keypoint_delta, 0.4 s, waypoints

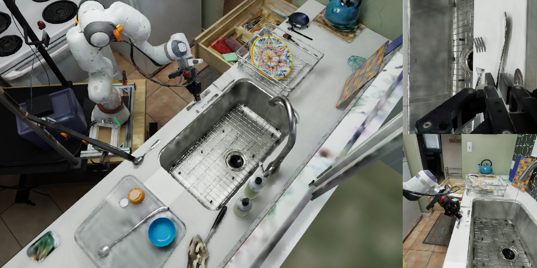R -15 1207 834, 31 61 -73, -48 76 43, 14. Camera 1230, 0 89 45, 100 0 0

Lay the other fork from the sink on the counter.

R538428470453574551435554569
